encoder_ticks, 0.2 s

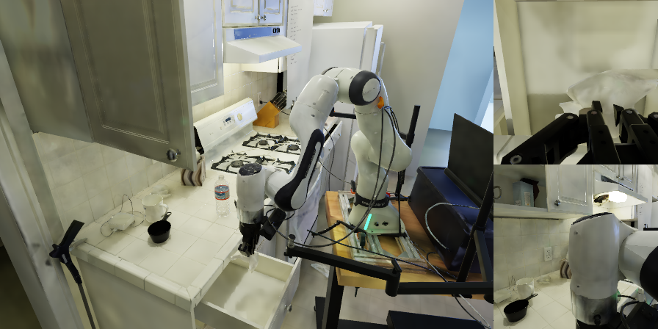R joints 31 24 4 -125 -6 149 59, 451 330 42, 0 0 -100, 30 95 0, 14. Camera 339 1113 780, 14 -89 -43, -99 -16 0
2405,2318,2096,625,1984,3739,2715,14

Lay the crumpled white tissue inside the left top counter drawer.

2407,2345,2092,627,1979,3765,2719,0
